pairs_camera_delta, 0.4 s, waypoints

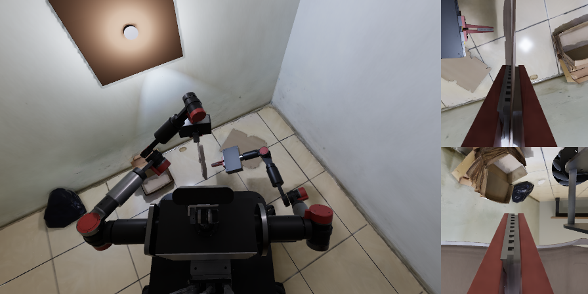R -37 103 1322, -93 27 24, 13 87 -48, 0. L -112 -34 1093, 0 48 88, -99 14 -8, 1. Camera 1490, 0 -48 -88

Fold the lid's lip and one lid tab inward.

R: position x=-24 y=+3 z=+1 rotation rx=+0.5 ry=-0.2 rz=-0.4 | L: position x=-3 y=-3 z=+1 rotation rx=+0.2 ry=+0.1 rz=-0.3 grip=-1
